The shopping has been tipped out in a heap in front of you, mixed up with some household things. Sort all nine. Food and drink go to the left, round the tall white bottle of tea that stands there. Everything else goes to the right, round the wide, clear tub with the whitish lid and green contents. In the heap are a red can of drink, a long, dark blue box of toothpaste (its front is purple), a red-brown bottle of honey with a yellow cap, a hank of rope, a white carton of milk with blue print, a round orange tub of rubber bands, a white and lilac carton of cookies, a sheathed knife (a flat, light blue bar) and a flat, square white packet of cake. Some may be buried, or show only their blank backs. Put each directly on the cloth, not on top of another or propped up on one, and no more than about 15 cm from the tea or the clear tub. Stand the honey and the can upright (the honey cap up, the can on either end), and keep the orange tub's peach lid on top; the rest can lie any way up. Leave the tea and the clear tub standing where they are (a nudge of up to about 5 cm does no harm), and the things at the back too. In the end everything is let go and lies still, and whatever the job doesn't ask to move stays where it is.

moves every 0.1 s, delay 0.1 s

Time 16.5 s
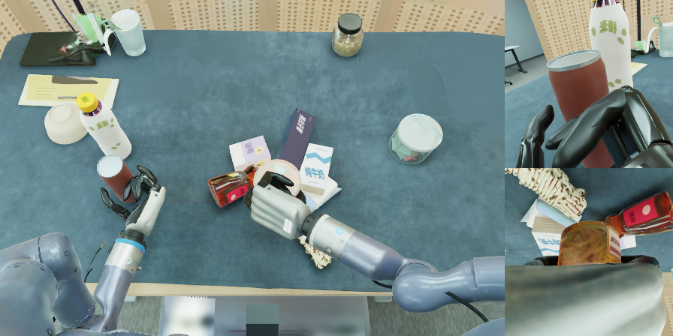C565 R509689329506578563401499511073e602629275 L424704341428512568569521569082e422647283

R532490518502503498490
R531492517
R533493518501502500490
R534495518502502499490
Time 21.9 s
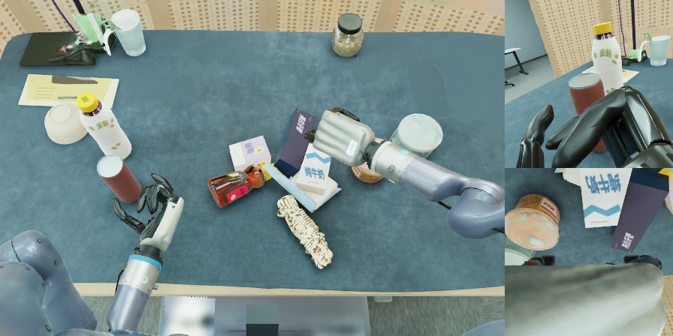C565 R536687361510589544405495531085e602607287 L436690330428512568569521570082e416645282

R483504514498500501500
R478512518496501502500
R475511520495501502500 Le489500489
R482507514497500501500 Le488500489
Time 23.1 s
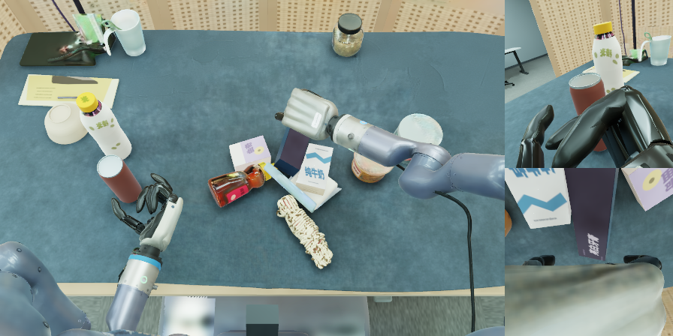C565 R524696374506593535406493533085e586615298 L436690330428512568569521569083e411645278

R496506503
R495506502499499500500
R497504501
R498502500
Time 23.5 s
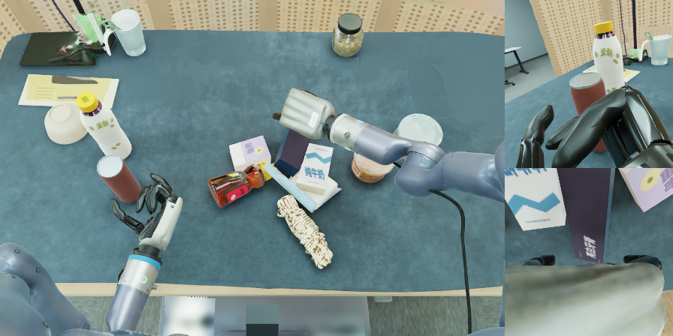C565 R523698375505594534406493533085e583616298 L436690330428512568569521569083e411645277

R499501499
hold
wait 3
R499515503
R500530506
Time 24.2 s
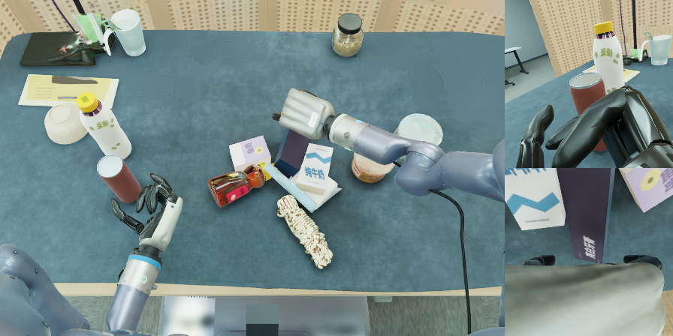C565 R523700376505594534406493533085e581618298 L436690330428512568569521569083e411645277

R500522503
R498517502
R499520506
R499521503
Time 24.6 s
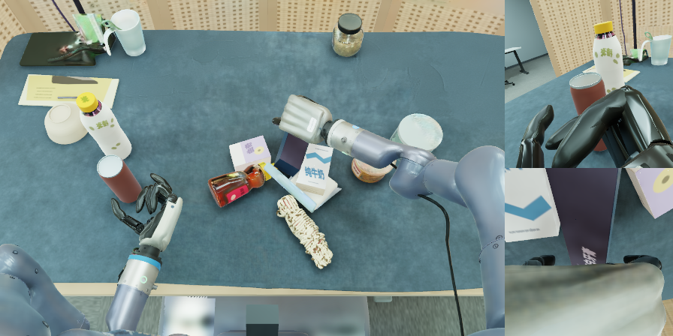C565 R524710378505594534406493534085e574627297 L436690330428512568569521569083e411645277

R498514502
R499506502500500500460
R499502500500500500460
R500500500500500500460
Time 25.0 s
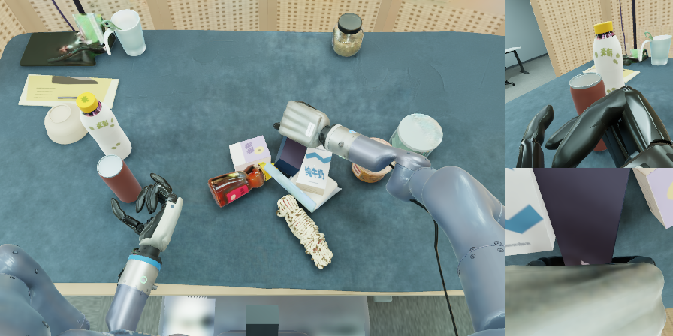C565 R523713379505594534406494533053e569633296 L436690330428512568569521569083e411645277

R500499500500500500460
R500499500500500500460
R501499501500500500460
R501491502
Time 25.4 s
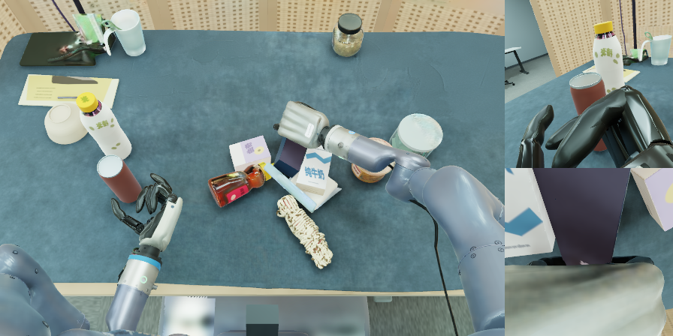C565 R523714378505594534406494533049e570632296 L436690330428512568569521569083e411645277

R500483501
R501471502
R502464503
R501461503
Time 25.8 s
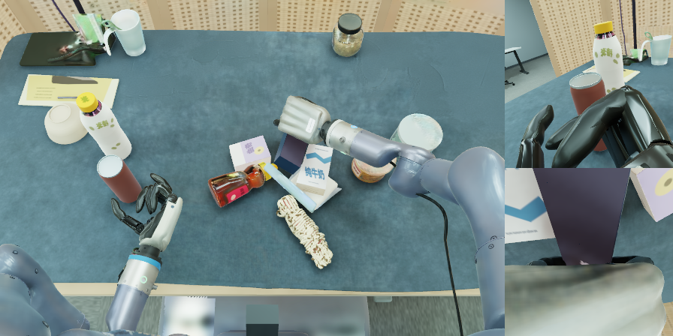C565 R523706378506594534405494532049e575624299 L436690330428512568569521569083e411645277

R501462502
R501477502
R501491502
hold
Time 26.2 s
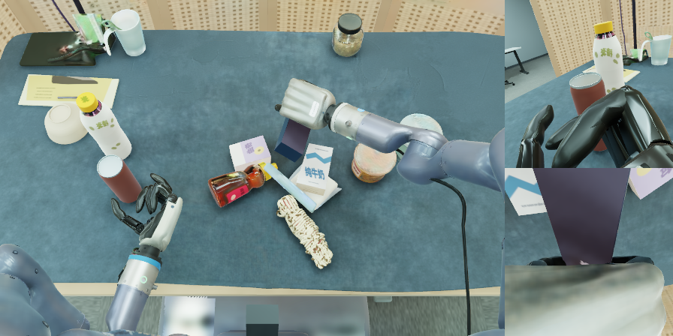C565 R523695379505594534406494533049e581613300 L436690330428512568569521569083e411645277

hold
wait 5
R508488499500502499490
R517476499500503499490
R519474501500504500490
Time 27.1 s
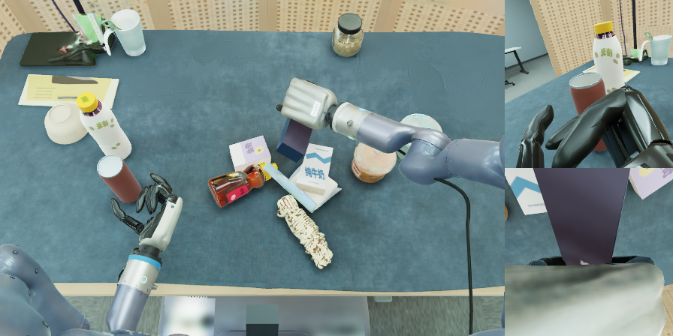C565 R526690378507594533406494534049e585609299 L436690330428512568569521569083e411645277

R521476500500504498490
R523476497499504498490
R526473499499505498490
R516484499500503499490
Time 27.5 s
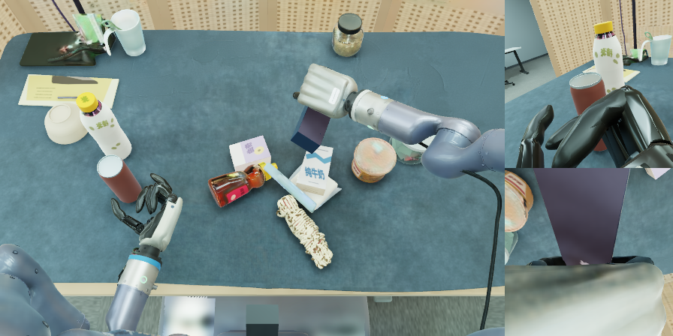C565 R534681377511594533408497539049e591600297 L436690330428512568569521569083e411645277

R518488499500503499490
R526488496499504498490
R534483498500505497490
R521490499500503499490 Le496500495
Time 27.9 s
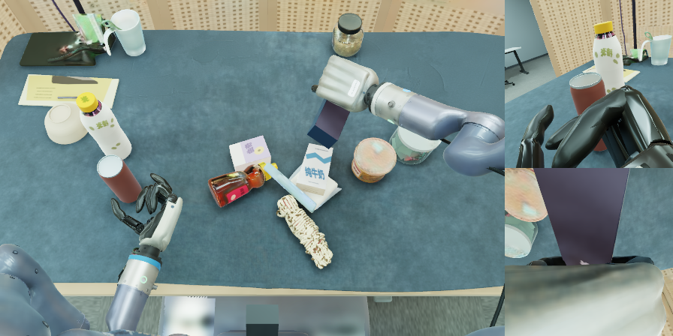C565 R545674376515594531411500545049e596592292 L436690330428512568569521569083e411644277

R522495499499503499490 L511500503498502500506e498499499
R529497496499504497490 L522501505496503499506
R538495497500506496490 L529501506495504498505
R523498497499504499490 L519501503497503498500
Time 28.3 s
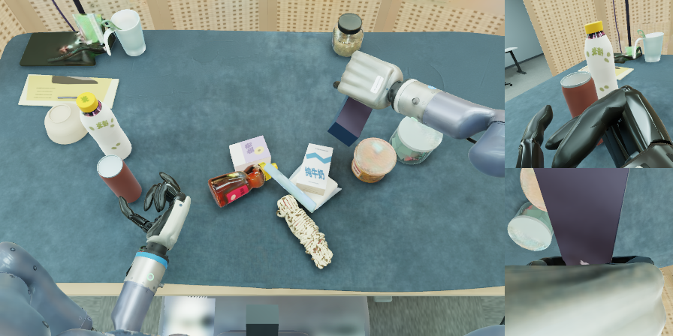C565 R556672374520594529413502550049e600588289 L443691331430515570571524566086e411644278

R523500498499504498490 L521500504496504498500
R529500497500504497490 L529501506493506498500
R538501496499506497490 L535500507492507497500
R523501497499504498490 L521500505496504498500
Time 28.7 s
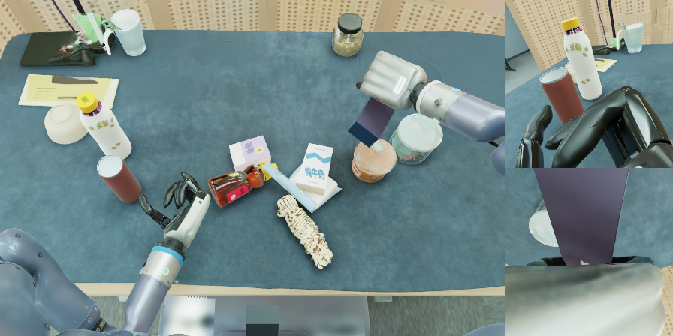C565 R565672373524593527417505555049e602585286 L452691332435522573576527560086e413642282

R522500498500503498490 L521500505495505498500
R529500496500505498490 L528501506492507498500
R539500496500506496490 L534499507492508497500
R523501497499504498490 L520499504496505498500
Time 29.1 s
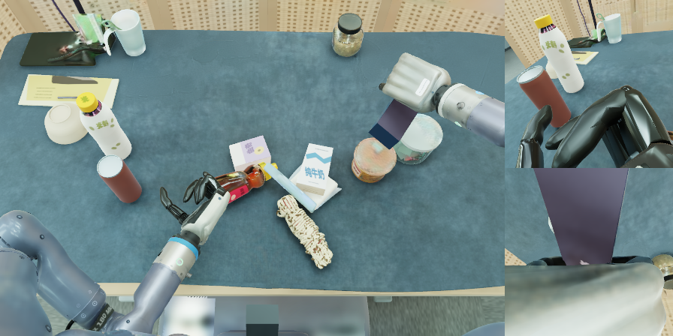C565 R578672371529593524421509561049e604583282 L464692334443532575582530549086e415638289

R523500498499504498490 L519499504495505498500
R530500497499505498490 L526500506492507498500
R539500497500506496490 L532499507492508497500
R523500498500503497490 L519499505496505499500
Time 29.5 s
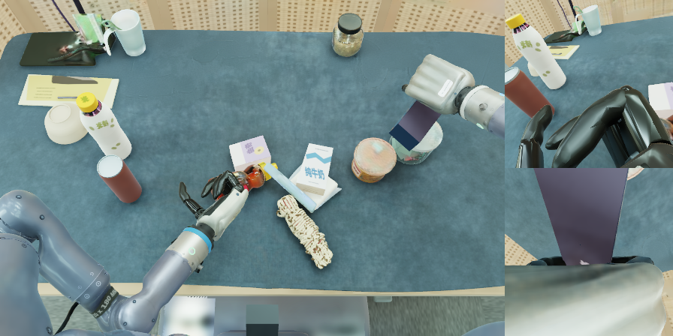C565 R590672370534592521426512566049e606582280 L474692336450541576586533538086e417634294

R522501498500504498490 L518499505495505499500
R530502497499505498490 L525500506492506498500
R539503496499506497490 L531498507492508497500
R524501498500503497490 L519499504496505498500
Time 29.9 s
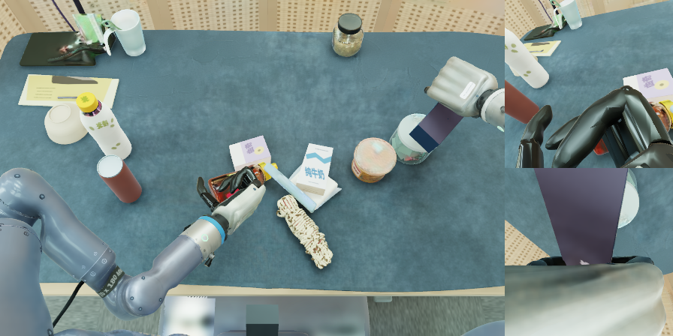C565 R599673368536591518430514570049e607582278 L482692337456549576589534530086e419628299

R522507498500504498490 L518499504496505498500
R528512498499505498490 L525500505492507498500
R534516496499506497490 L530497508492508497500
R519509497500503498490 L518498505496505498500
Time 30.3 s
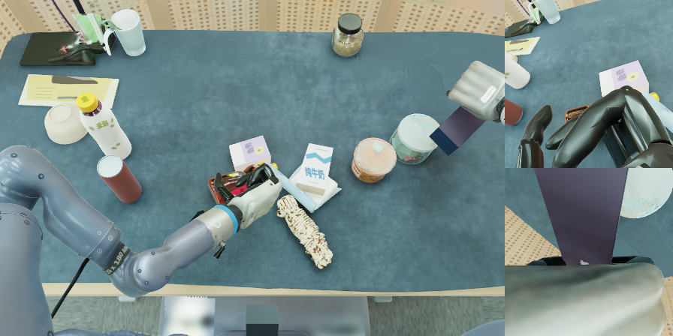C565 R610676367541590515435517574049e608584277 L491693338464557574592534518086e422622304

R515515497499503499490 L517499505496505499500
R520523498499504498490 L525501506492507498500
R525530495498505498490 L532497509492509497500
R515519496499503499490 L518498506496505499500
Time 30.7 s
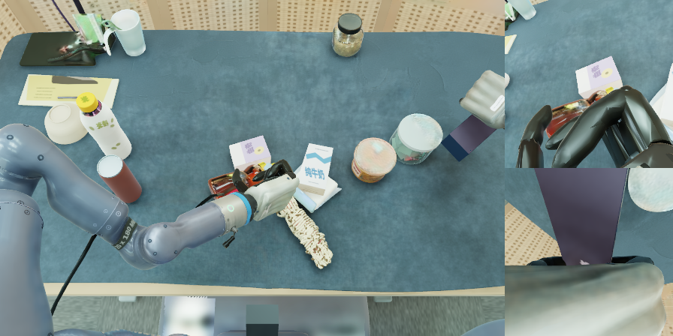C565 R620684366545589511441520578049e609590278 L502693340474567569595532505086e425614308

R510520498500503499490 L519498505496505499500
R512527500500504499490 L528500505493507498500
R515535497498505498490 L533498509493508497500
R509522497499503498490 L520499506496505498500
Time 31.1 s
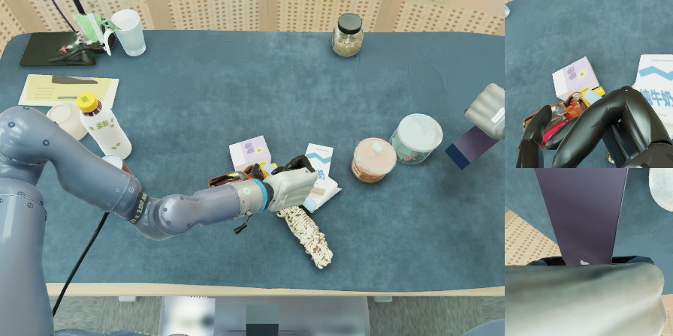C565 R626693365548587509446522581049e609599279 L512693342481574565595530494086e429610310

R506524497499503499490 L520500506496505499500
R508529500500503500490 L528502506493506498500
R507533497499503499490 L531500507494507498500
R505524497 L522501504496505499500
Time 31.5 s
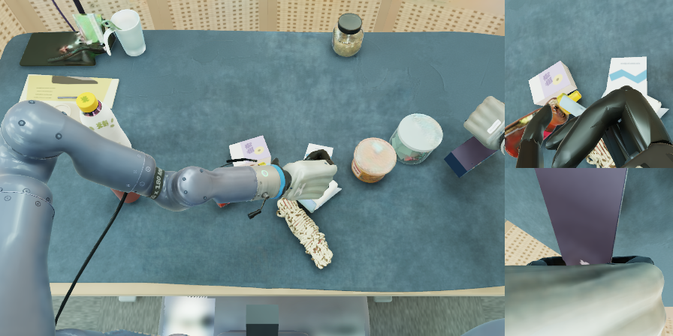C565 R630703365550586506450523583049e608609280 L522694344487579560595527485086e433609311

R501520499 L516504505496504499500
R500518500 L512508505496503499500
R498517498499500500490 L510508506497503499500
R499514499 L508507503498503499500
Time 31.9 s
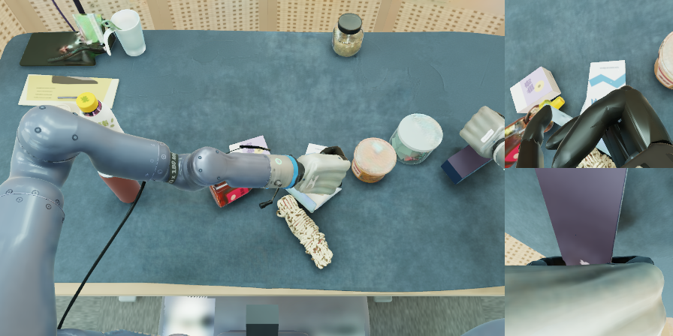C565 R630710364550587505451523584049e605616280 L527696346490582556594526480086e436612311

R500511499 L506505503499502499500
R498509500 L505505502498501499500
R498509500 L505504503
R499509499500500499490 L505504503499502500500
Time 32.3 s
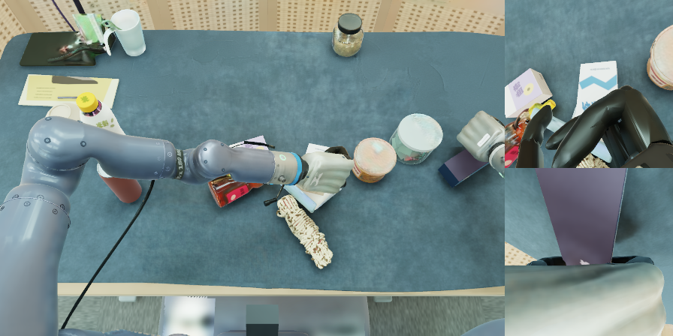C565 R631714364550587505451523584049e603620281 L530698347492584554594524477086e437616310

R498509499 L505503502
R499507499 L504502502499501499500
R500504499500500500532 L503501501
R499502499500500500532
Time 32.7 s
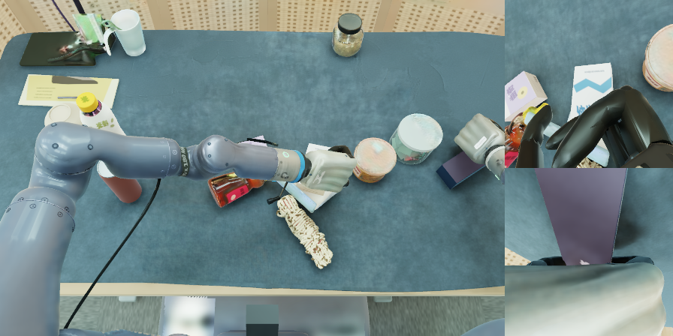C565 R630716364550586505452523584050e602623281 L532699348493584553594523475086e438618309

R499502499499500500521
R499502499499500500506
hold
hold
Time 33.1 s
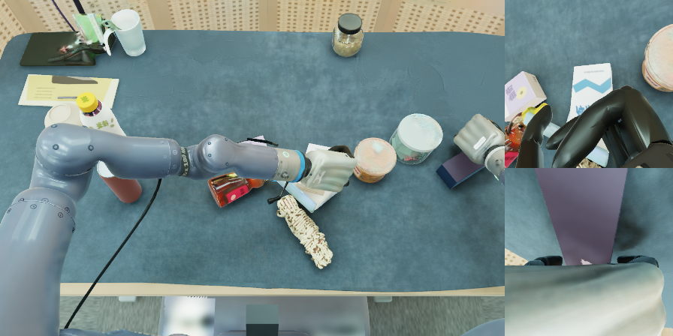C565 R630716364550586505451523584069e602623281 L532699348494584553594523475086e438619309

hold
L499514506
L498527511
L496530510
L498526508
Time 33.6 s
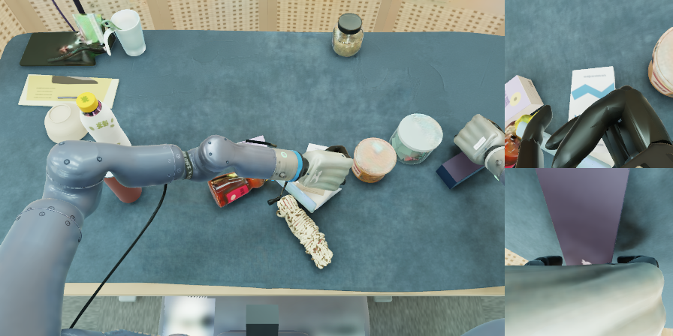C565 R630716364550586504452524584069e602623281 L531705351494584554594523475086e440625306

L499519506
L500513502
L501506500499501500460
L501502500499501500460
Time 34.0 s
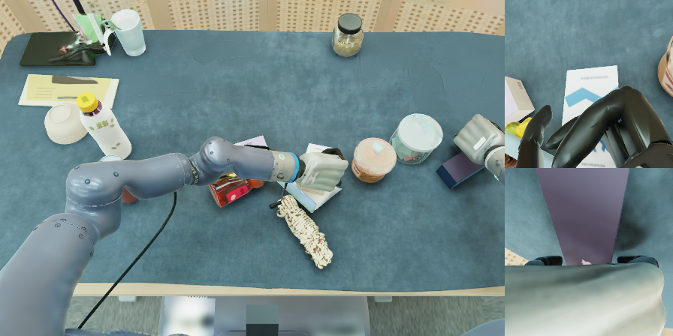C565 R630716364550586504452524584069e602623281 L530712354494584553594523475077e443632302

L501499500500500500460
L501499500500500500460
L501499500500500500460
L500499501501500500460
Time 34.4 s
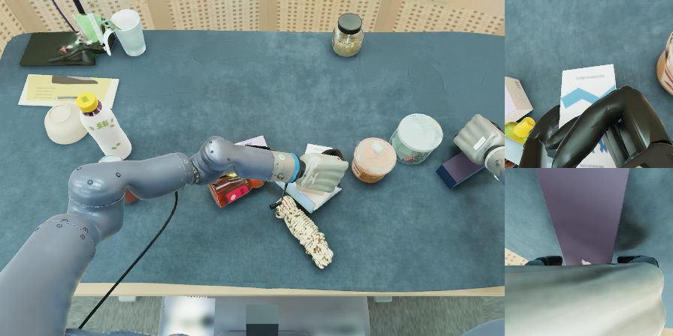C565 R630716364550586504452524584069e602623281 L531713354494585553594523474062e444632303

L500489501
L500479500
L500467502
L500461502
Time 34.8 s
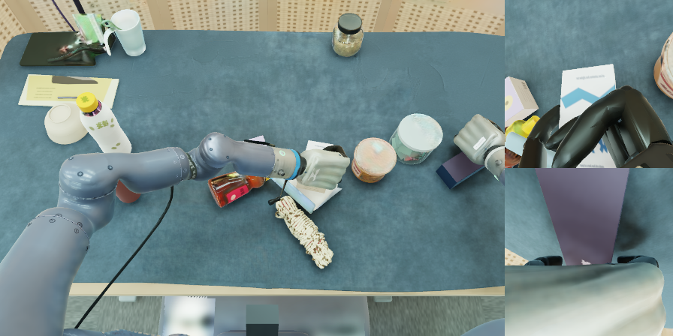C565 R630716364550586504452524584069e602623281 L531705353494585552594523475062e441627305

L500474503
L499492503
hold
hold
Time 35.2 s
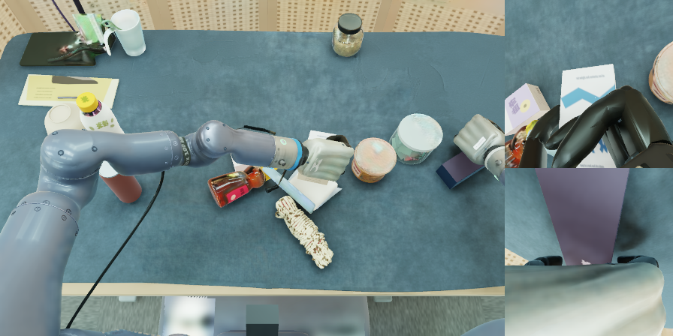C565 R630716364550586504452524584069e603621281 L531699354494584554594523474062e437619309

hold
R494486500 L487497499499496500490
R488473499 L473494498499492500490
R490468501501503503500 L470493502501492501490
R490469504502506506500 L470493502501491501490
R487469508502509508500 L468492501500489500490
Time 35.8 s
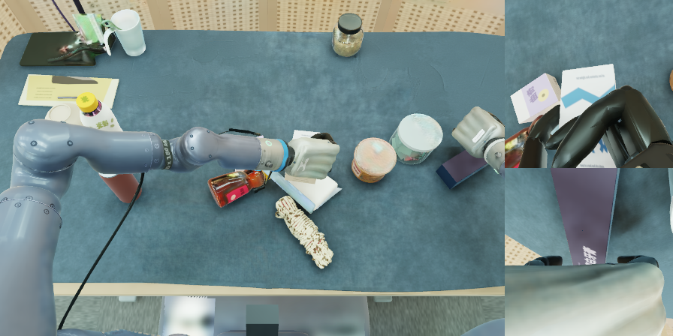C565 R626707364550586504452524584069e607612279 L521697353488585552596523483062e432615309

R485467511503510508500 L466492501500489500490
R490478507502506506500 L477494502501493500490
R489479507502507508478 L477495501501492500490
R488473510502510508478 L471494500500488500490
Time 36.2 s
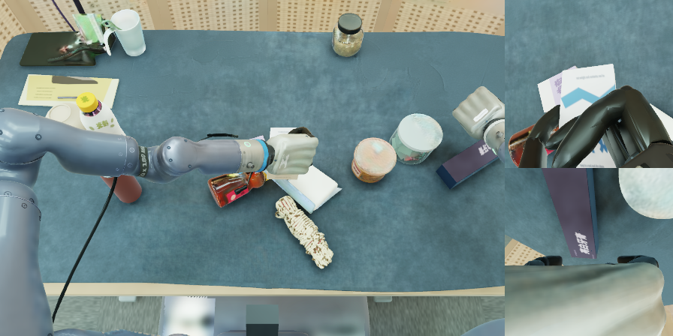C565 R620697368542591502459517590066e609604279 L510694354482585550597523496062e425609309

R486469513503510509491 L469493501500487501490
R484471511503511509500 L468493501500487500490
R482472510503512509500 L466494500500486500490
R484477509503509508500 L471497501500488501490e496488500
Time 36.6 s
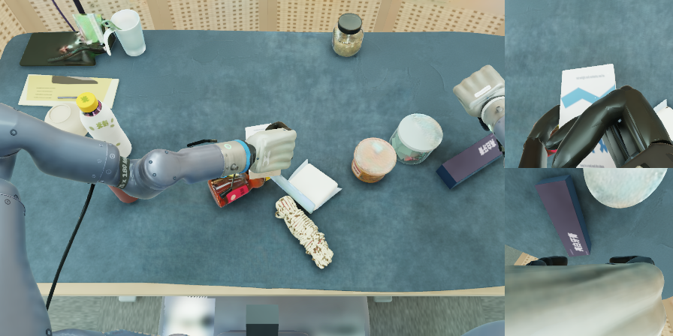C565 R614686372531595500472509595052e605594284 L498692354473585545596523514062e421604309

R483480506503510508500 L472498501500488500490e498491500
R477480503503512510500 L468497501501486500490
R480483504502509507500 L473499501501488501490
R480488500502510507500 L473501500500488501490
